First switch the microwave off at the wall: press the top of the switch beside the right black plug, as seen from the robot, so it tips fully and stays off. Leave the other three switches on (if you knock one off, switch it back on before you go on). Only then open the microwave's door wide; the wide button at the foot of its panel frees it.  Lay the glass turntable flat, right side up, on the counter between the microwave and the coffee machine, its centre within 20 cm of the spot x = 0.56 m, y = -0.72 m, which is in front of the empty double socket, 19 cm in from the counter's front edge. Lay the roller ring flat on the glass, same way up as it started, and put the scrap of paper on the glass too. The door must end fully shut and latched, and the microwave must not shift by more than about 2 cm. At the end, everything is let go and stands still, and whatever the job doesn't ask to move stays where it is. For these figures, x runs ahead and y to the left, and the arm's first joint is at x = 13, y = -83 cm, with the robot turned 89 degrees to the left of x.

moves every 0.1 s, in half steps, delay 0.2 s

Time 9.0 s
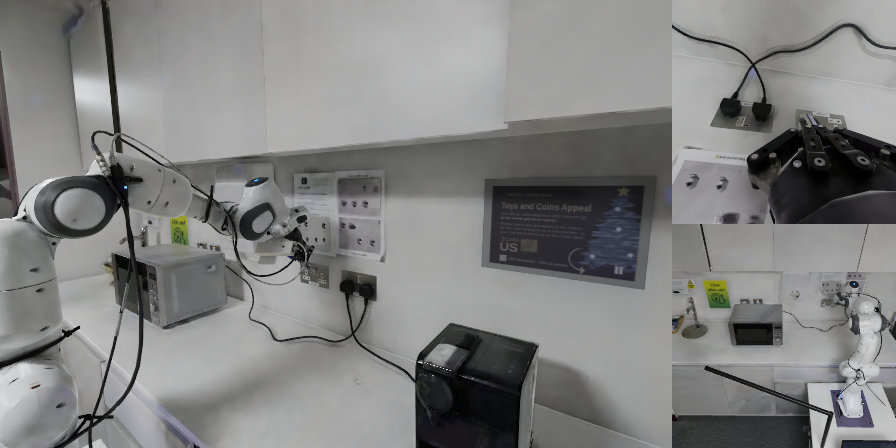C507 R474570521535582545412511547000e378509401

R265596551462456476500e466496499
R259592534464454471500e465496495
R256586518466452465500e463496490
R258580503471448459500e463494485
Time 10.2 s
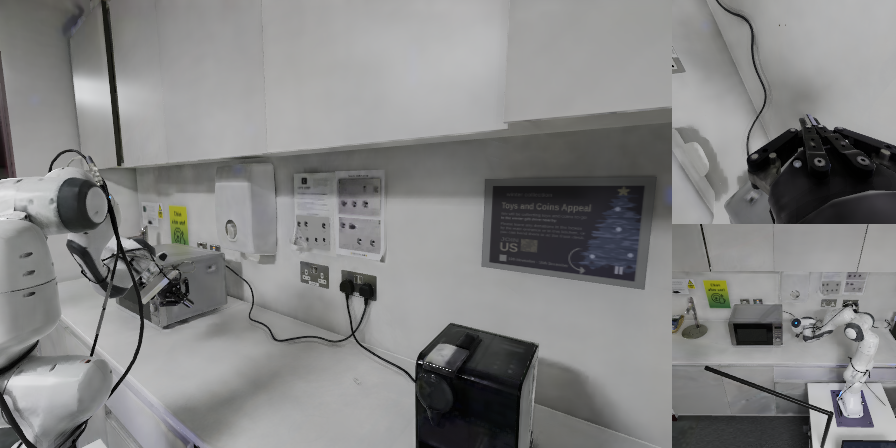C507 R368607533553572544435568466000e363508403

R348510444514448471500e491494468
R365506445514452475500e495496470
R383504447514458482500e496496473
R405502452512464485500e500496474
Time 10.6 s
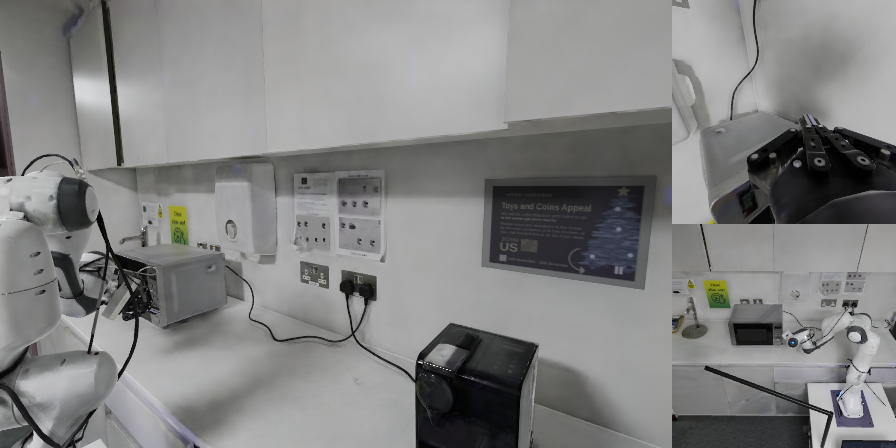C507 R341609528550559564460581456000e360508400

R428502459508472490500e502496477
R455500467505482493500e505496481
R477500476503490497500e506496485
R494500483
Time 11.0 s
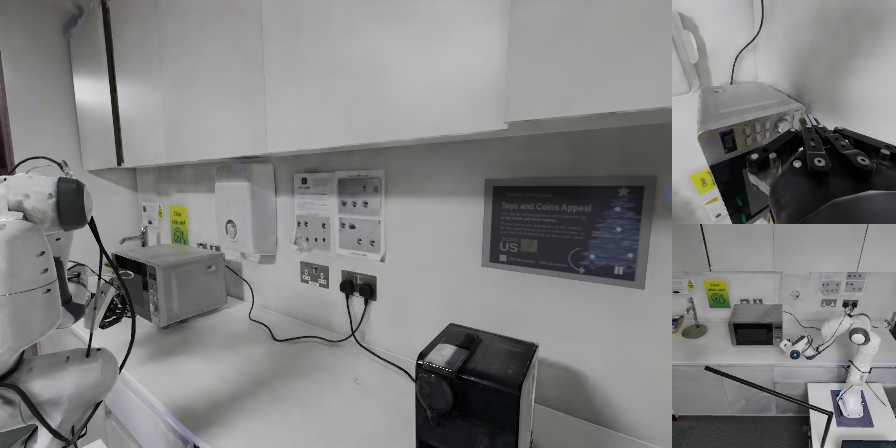C507 R326610523541551576475586456000e358508398

R501500486
R503502486
R501502486
R500502485
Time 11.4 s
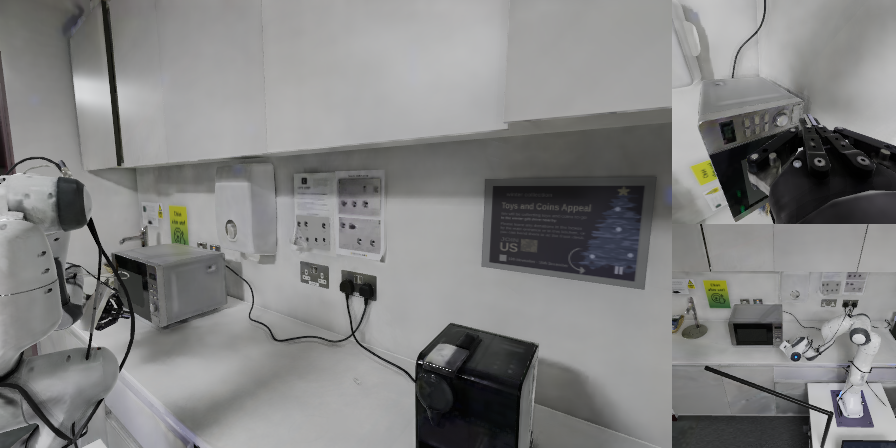C507 R324610522540549577477587456000e358508398

R500502485
R500500489
R500500494
hold
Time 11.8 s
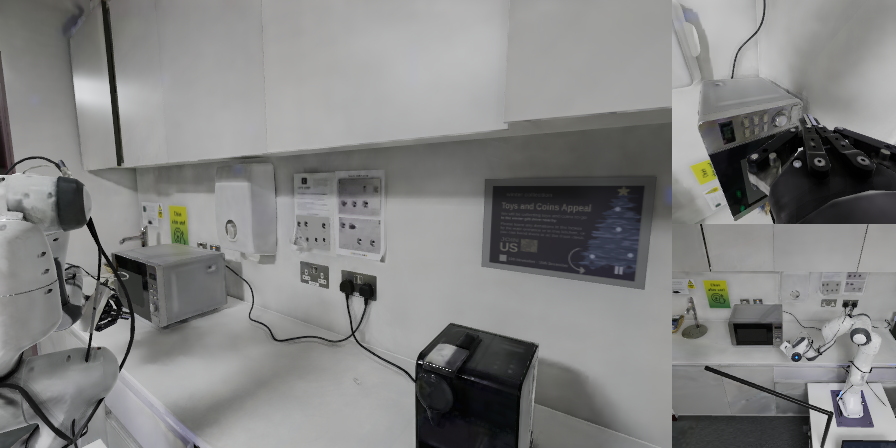C507 R324610520540549577477587456000e359507397

hold
hold
R497502503
R497502503
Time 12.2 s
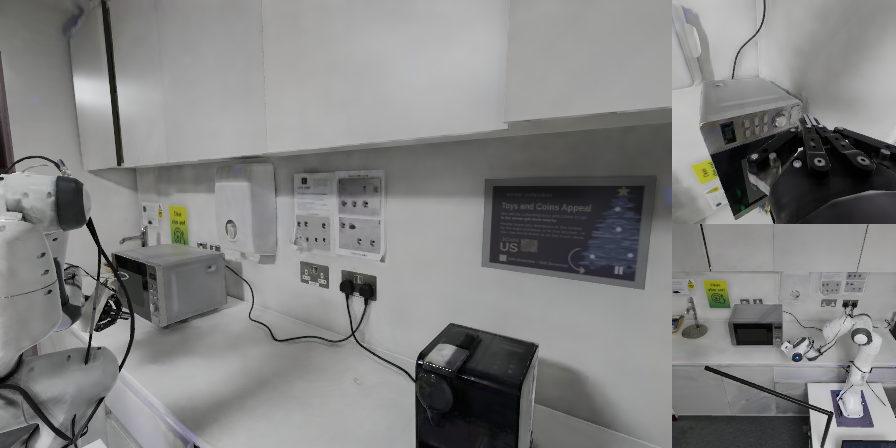C507 R325610520539549577477587456000e359507397

R497502503
R497502503
R497502503
R497502503
R496516526500504500500
R495530550503506499500
R494544575503510497500
R494554592506512496500
R493560600507514494500
R492560602507516492500
R492560602507516492500
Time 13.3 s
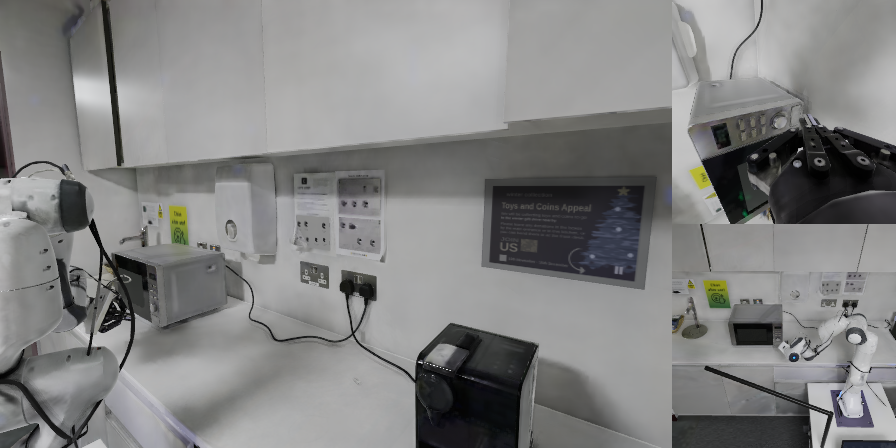C507 R324614527542548577476587458000e355510404

R492558602509516493500
R498552598509512495500
R507546591506512496500
R516536579505508498500
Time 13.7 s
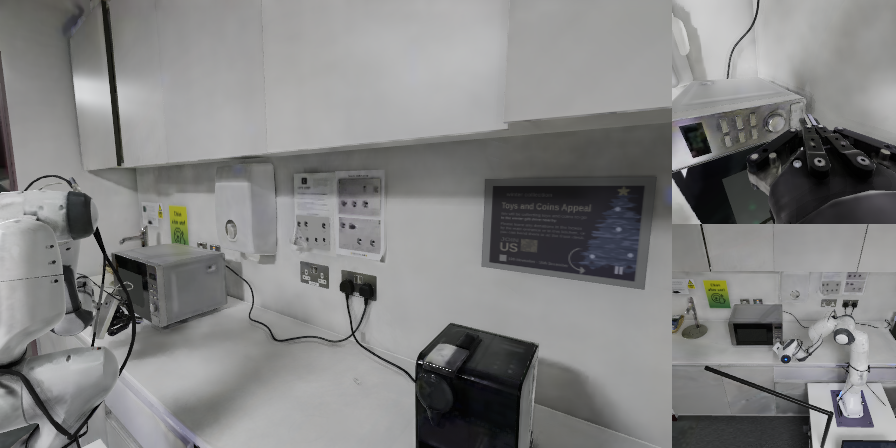C507 R324622539548545575476589462000e347516417

R524526570503506497500
R527516558
R526512549
R522510543
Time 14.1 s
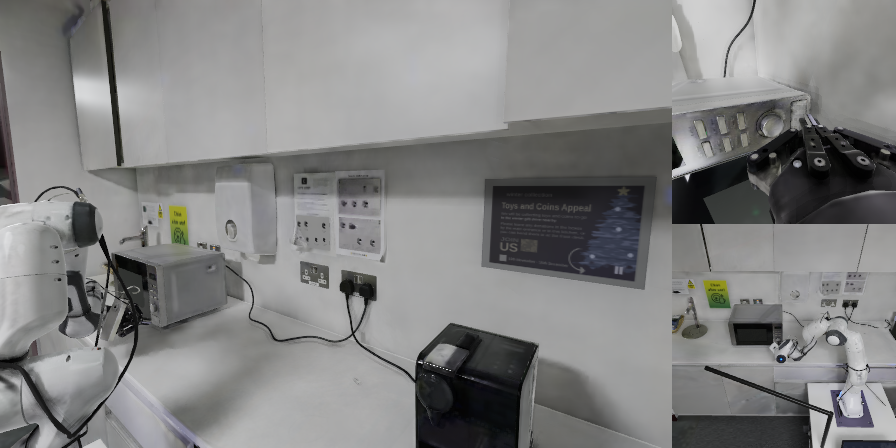C507 R326627548551543575476590464000e343521426

R519510540
R515510534
R515508532
R514508529
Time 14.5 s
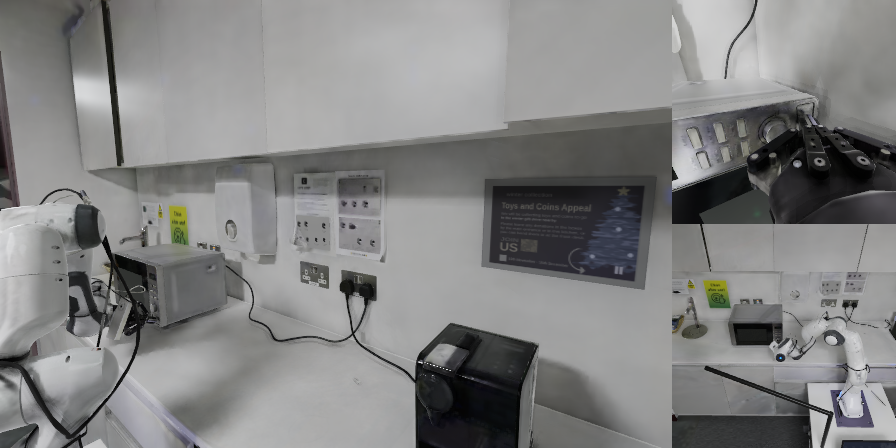C507 R328627552551542575476591465000e343522428

R513508527
R511508526
R511508526
R495496502
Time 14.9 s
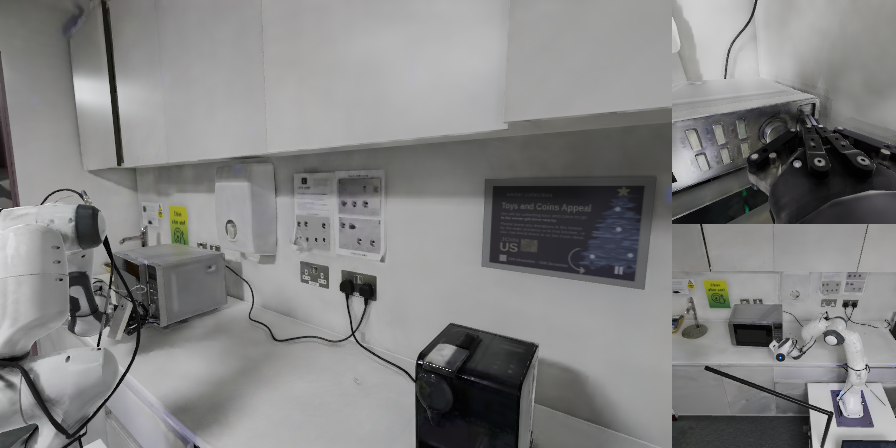C507 R329627553551542575476591465000e343523428

R475482475
R458466449
R448452430499502502500
R461426420492502514514
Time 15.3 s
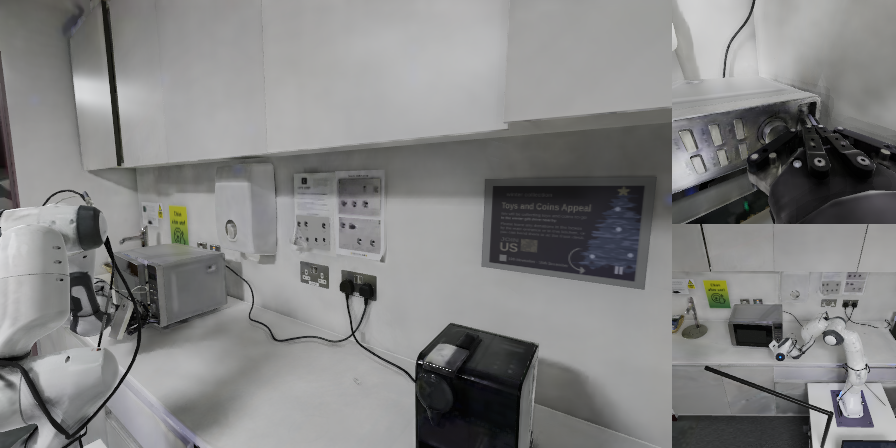C507 R327627554550543575476590465000e343523428

R477406416485502526506
R494394416480500535511
R504388420477498542500
R511392423475496546512
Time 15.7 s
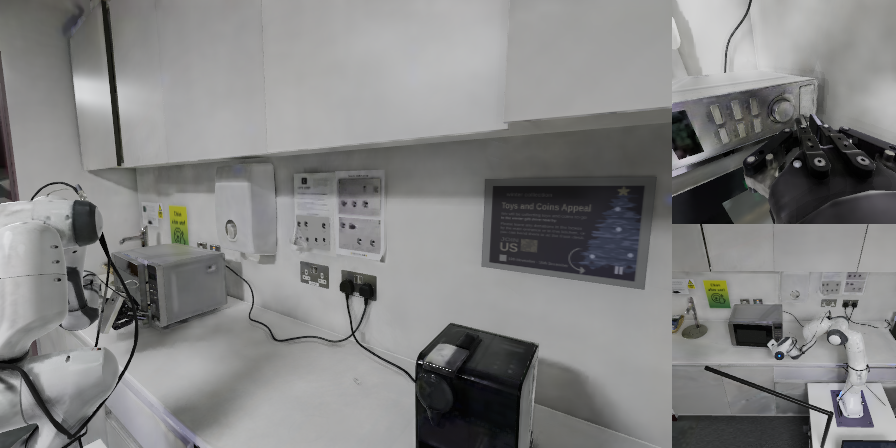C507 R320619549546548574468587464009e345519422

R511400423475494546506
R508408426473494545511
R504414429473492545506
R498418435473492545513
